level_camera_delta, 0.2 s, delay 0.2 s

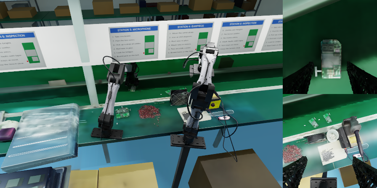R 361 599 911, 5 88 47, 99 1 -12, 94. L -78 898 1206, 5 95 31, 98 0 -18, 67. Camera 902, 0 63 78, 100 0 0

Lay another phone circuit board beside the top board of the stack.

R500500500 L502509503501502499501
